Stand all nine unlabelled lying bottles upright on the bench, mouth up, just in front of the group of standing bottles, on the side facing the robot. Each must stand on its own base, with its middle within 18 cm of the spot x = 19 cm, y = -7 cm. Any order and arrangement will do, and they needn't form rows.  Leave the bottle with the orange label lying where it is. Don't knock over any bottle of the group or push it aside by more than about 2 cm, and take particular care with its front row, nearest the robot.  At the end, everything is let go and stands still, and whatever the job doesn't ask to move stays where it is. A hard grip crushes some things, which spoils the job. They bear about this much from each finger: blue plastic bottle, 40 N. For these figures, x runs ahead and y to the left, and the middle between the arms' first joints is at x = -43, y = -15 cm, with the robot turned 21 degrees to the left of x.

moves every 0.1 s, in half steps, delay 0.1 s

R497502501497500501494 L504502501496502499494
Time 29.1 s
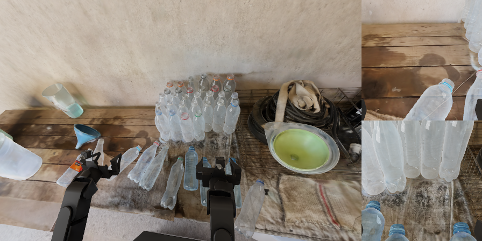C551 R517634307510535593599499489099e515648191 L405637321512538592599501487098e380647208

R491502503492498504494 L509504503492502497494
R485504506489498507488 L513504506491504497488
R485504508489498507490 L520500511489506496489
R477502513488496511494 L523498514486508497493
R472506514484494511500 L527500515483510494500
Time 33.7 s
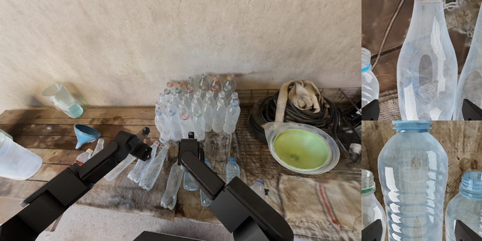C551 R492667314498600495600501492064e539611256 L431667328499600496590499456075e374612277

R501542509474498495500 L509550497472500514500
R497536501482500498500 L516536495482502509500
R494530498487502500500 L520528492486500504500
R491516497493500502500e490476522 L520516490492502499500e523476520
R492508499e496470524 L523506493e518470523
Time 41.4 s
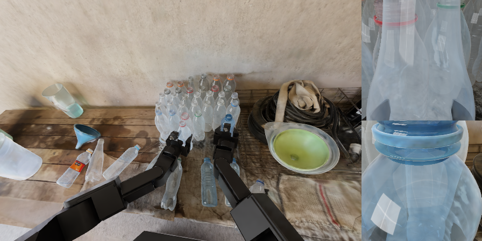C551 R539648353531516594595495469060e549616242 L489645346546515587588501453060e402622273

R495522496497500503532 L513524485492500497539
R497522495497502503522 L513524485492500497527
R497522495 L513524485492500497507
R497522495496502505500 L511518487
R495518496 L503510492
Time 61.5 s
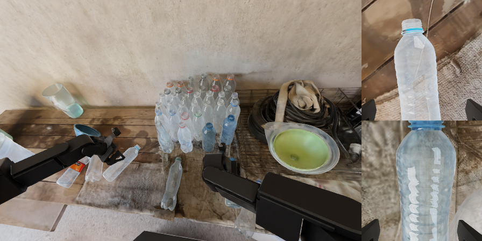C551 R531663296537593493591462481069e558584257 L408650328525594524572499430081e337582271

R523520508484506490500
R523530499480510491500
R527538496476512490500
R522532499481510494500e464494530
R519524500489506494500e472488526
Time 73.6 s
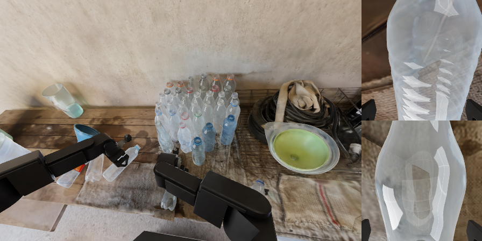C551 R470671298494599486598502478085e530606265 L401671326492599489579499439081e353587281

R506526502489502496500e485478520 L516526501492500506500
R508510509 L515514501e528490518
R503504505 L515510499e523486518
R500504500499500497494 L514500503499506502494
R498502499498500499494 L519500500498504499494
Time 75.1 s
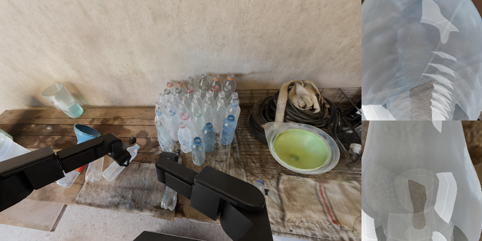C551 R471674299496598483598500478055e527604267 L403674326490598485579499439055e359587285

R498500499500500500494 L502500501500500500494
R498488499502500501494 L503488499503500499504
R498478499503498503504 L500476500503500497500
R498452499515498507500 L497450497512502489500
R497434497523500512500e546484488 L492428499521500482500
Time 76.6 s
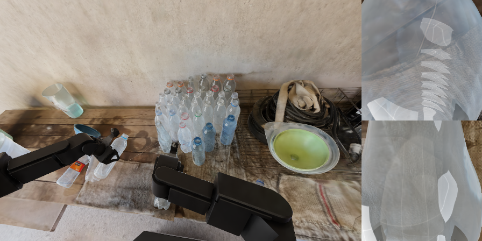C551 R469649298483597515596520479055e539603262 L404649324514598515578498438055e338576274

R507500498 L492498499
R504502499 L491500501
L491500501
L494498500
L496500501
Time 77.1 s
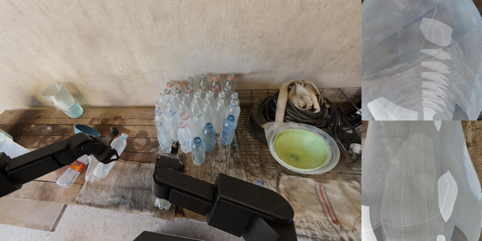C551 R470650298483597516596520479055e540603262 L403648325514598516579499438055e337576273

hold
hold
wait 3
R515492501509502499500 L520498496506502496500
R527484501518504496500 L541496493511502491500
R543478498524504491500 L566494478515504486500
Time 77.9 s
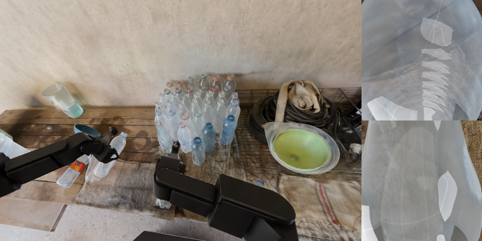C551 R473648299485596523595520478055e542603261 L405647326516596521579500439055e337577273

R546474496527504490500 L582498471516506484500
R530482491517502493500 L571500471509508486500
R530486493515500492500 L580498474510510484500
R540484499520502490500 L583494479516506484500
R551482498520504490500 L590498471516508484500
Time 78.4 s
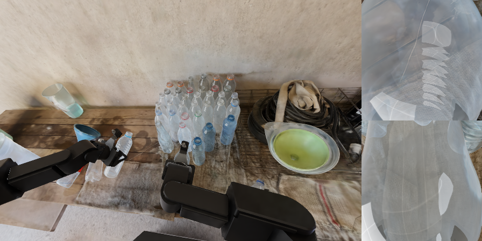C551 R486641301495589546596517477055e550601256 L419645323527589538579502439055e340583273

R552484501520502490500 L598498466515510482500e533556507
R548488501520502490500 L596498467515508482500e536560506
R553488505518504489500 L595500469513506479500
R532496500510500495500 L570500473509508486500
R535494508513500494500e520518465 L570498475508508488500
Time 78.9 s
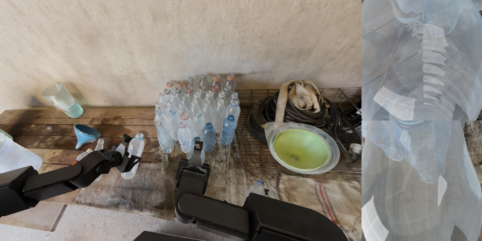C551 R498637303503579561597513477055e558601248 L436643320539578549577501437055e347593275

R545490515518504491500e522524455 L573496483515504486500
R563500515515508492500 L595502469515508482500
R544502513511504493500 L575508464504508487500
R549502519513508494500 L568512468506506489500
R551498530520506490500 L573504478515504486500
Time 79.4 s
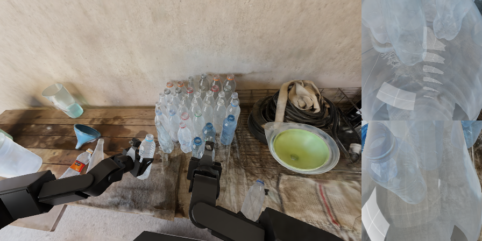C551 R508634307509567574597512478055e563604238 L450640319548564560577502437055e356601276

R566504529518510489500 L593512468512508483500e561562495
R551510519509508492500 L570518469504508489500e547550493
R544510525511506493500e503522467 L557520481506502489500
R545510534518504489500e497530465 L563506496515500486500
R560520535518512489500 L584514484513502485500
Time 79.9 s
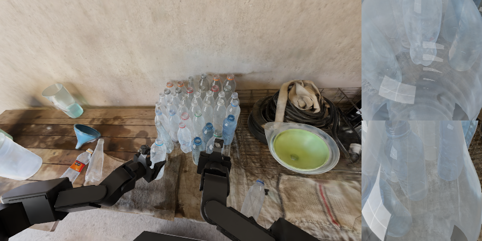C551 R518633314515554583597508477055e565608231 L464639316556550566576502435055e364609275

R539520522508508494500 L567518476505504491500
R535518529511506493500 L562524479507504492500
R535518541520506490500 L565518488515502488500
R545532541516510491500 L572530482510502489500
R534542543516508491500 L587526472511506487500e570552473
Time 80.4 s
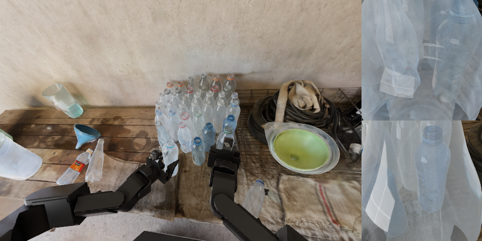C551 R529634322524536590596504473055e564613225 L480639314563533571575501434055e376617274

R530538544518508489500 L577526477513504487500e567548472
R525542532511508493500 L554530489505500491500
R520544528508506494500 L544526494506500494500
R516536527511504493500 L541520497508500494500
R513538523506504496500 L540528488504500495500
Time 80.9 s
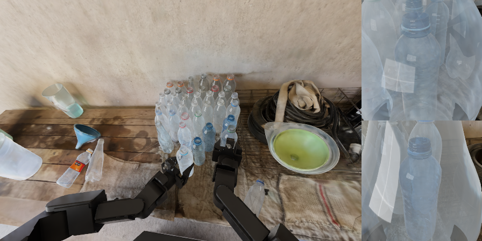C551 R534639330529518594596500470055e560618225 L492642311566519572573502432055e387624270

R507540511 L527528488
R503534505 L515532492
R497528501e482518496 L508528496
R495526503e482518496 L508524496
R497526501 L511522493
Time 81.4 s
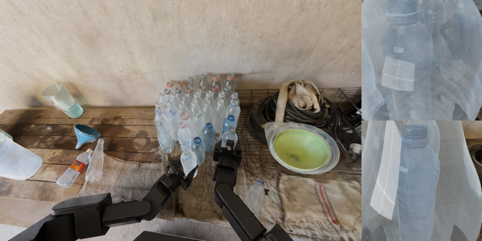C551 R535644331530517594595499470055e557621224 L494646311567516573573502432055e390627268

R497524503 L511520493
R497520503 L511522493
R495522503 L513520492
R493520502 L513518492
R495520503 L511516491
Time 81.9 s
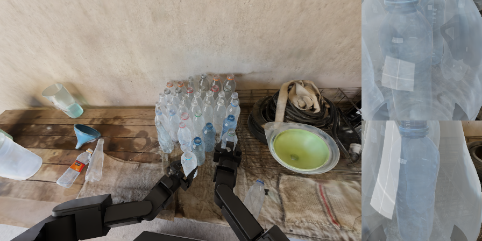C551 R536647332530517594595499469055e556622224 L494648311567516573573503432055e390627267

R493514502499502504527 L511512493494502500533
R495512503499502502527 L511510493494502500533
R493512502497500501518 L510506495496500499522
R496514501 L509506497498500499505
R496508501 L510508495
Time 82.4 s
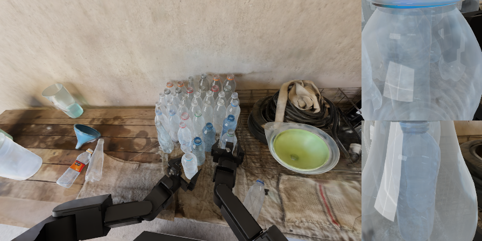C551 R536647332531516594595499469080e555623224 L494649311567517572573502432086e390627267

R495504503 L508506494
R496502501 L506504494
L504504495
L501504496
L501504498
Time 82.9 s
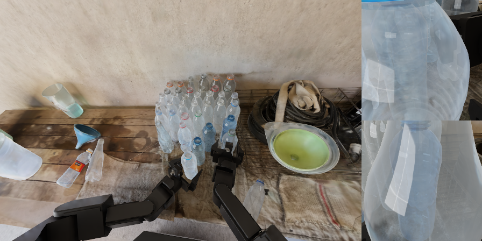C551 R535648332531517594595499469080e555623224 L495650310567517572573501432086e391628266

hold
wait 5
R497498491 L492498491
R494498479 L485498482
R490496467497500501500 L465496467497498501500
R488494460492500504500 L450492454496498505500
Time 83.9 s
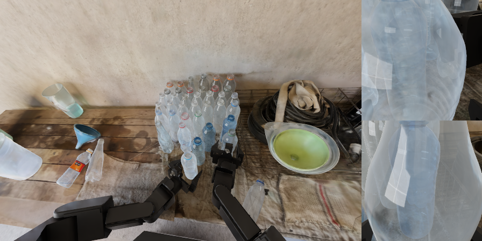C551 R534649329532520593595500467080e555623223 L494650308566519573574500433086e389628265

R494484462493500502500 L426494462494494506500
R499478466493502502500 L418494474493492508500
R497482472493500502500 L434488482496496505500
R495484471493500502500 L434486488494496504500
R501486466491502501500 L423492495491490508500
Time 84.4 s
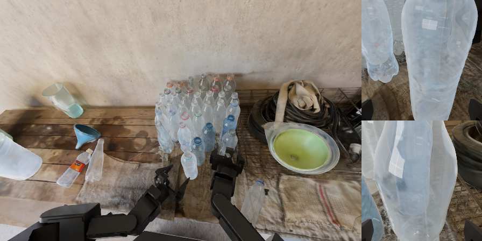C551 R534647321534530589593500464080e558621220 L479650302560529575578500438086e378628262

R499486466491500503500 L416490499491490508500e434490482
R499486464491500503500 L417490504491490508500e437490481
R501484465489502502500 L416486512489486507500
R501484465488502504500 L415482520491484508500
R500482481 L441476518499490504500
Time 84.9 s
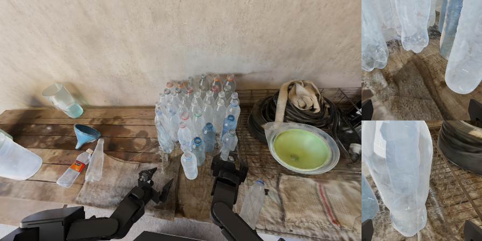C551 R534647311535543583592500461080e562618218 L459651303548543576585500447086e365626259

R504482480495502503500 L442478521497490503500
R508488471488504504500 L431482523490488505500
R506484468489502502500 L414480530489484507500
R507476485 L434478526496488505500
R507480485495500503500e510492491 L444474528496488505500
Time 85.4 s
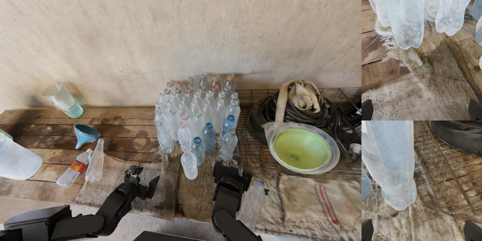C551 R535647305535554577591499459080e565615217 L445653305537555575590499456086e356621258

R511488474487504506500e512490489 L437474531490486505500
R518484470489506507500 L418470542492484506500e453468497
R515484482495502503500 L434468539499486504500e462476494
R513488481492502504500 L441474531497486503500
R513494473487504506500 L439482526488486504500
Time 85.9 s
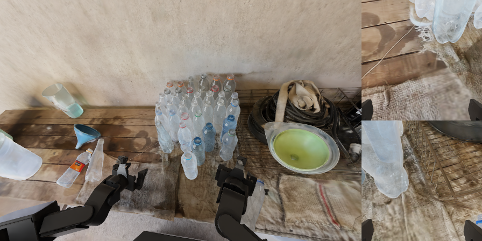C551 R537647299535563569590499456080e568612216 L434652309528564572594498465086e350617258

R518492470487506506500 L416480535487482506500
R512488483492502504500e508494488 L433468541498486506500
R509488486492502504500e507496485 L440468539499488504500
R518490479491506508500 L435478535491486503500
R517498470487504508500 L413476547490480505500
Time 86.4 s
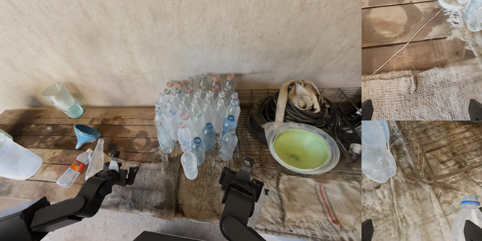C551 R539646294533572560588499452080e570609214 L420653313518575564597497476086e345612258

R518494479492504504500 L432472545498486506500
R518492483494504504500 L435476543498486506500
R514498477489504509500e507496479 L428484537490484505500e475476494
R524494472487506508500e511492474 L407478549490480505500e469468492
R520494484495506503500 L426478545496484505500
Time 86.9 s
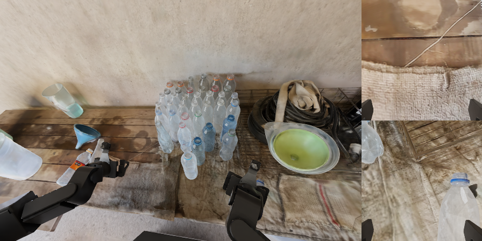C551 R542648287530582549586499449080e573607212 L406651319510582556599496488086e340607257

R518492485495504503500 L428484537496484507500
R516498478489504507500 L427480541492484504500
R523496474489506507500 L409476550491482503500
R520494486494504504500e507496479 L421472545498484506500
R513496485494502504500e504498480 L425476542499484504496
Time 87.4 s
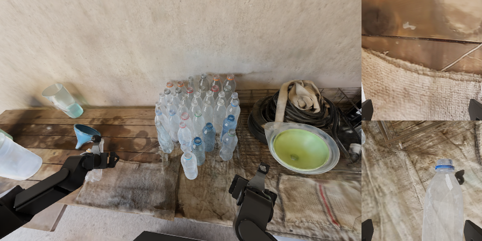C551 R545649282527588540584499446080e575605208 L392652325502588547600498499086e335602257

R517500482494504506500 L428482539493486502500
R519500481491504508500 L406478548492482504500
R520496486493504502500 L422472543499486504500
R518496489496504501500 L428474537501488504500
R514498490495504503500 L439480530496490501500e489486496
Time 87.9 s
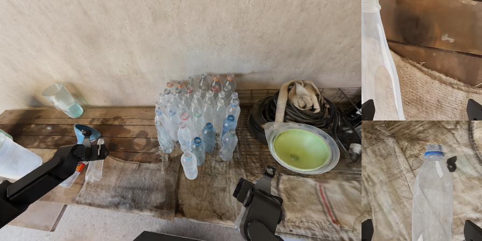C551 R547650279523591534583500444080e576604205 L381652330500592539600497506083e332598257

R516498489494504504500 L432476534497486503500e489484496
R518496491495504503500 L435476535501486503500
R515496492 L454480525503494503500
R513498494 L457476521501492503500
R513498494498502499500 L459474522501492503500
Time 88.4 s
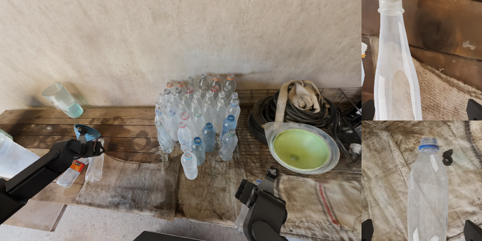C551 R548650277521593531582500443080e577602204 L372653333498594534599498511083e332597256

R513498494e509482497 L460472525503494503500
R514496496497502501500 L461474521503494503500
R512496496 L462474519504494501500
R509494499 L464474519502494501500
R509496499500502500500 L464474519501494503500
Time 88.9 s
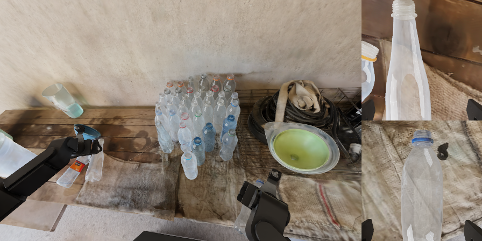C551 R549651275520594528582500442080e578601203 L368653336498595532599498514083e331596257

R509496499 L468474519503494503500
R510494501 L474474514506496502500
R510494501 L479476512
R510494501 L479478512
R510494501 L480478510
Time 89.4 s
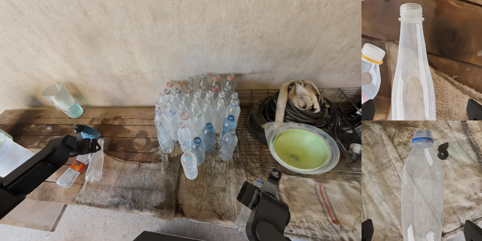C551 R550650275520594528581500442080e578601203 L367652336497595532599498515083e331595257

R508494501 L480478510
R504498501 L484480509
L493486508
L499494504
hold
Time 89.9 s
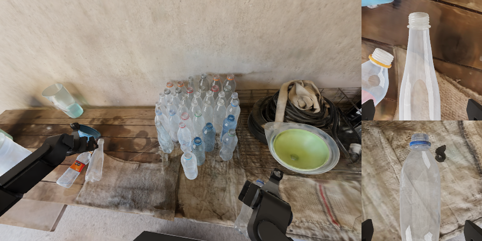C551 R550650275520594528581500442080e578600204 L365650338496594534599498516083e330593257

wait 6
R496514499487500506500 L502514494488500498500
R493528496477500511500 L503530486474498495500
R496546499473500512500 L503552484468498495500
R491560495467500516500 L510572478463498496500
R492572491465502518500e493500540 L522586474458500492500
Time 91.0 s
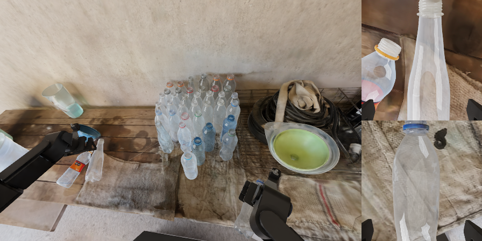C551 R549660272507600505582497442080e578600208 L362657334499599511598499518083e333593261

R492572493467502516500e493498546 L527586477458502492500
R504558495472502509500 L514570484466498495500
R500552494473504512500 L511560485470498496500e540500543
R492542497480502508500 L510548489478500497500e532492536
R496530501488502504500e496492530 L506536496487502502500
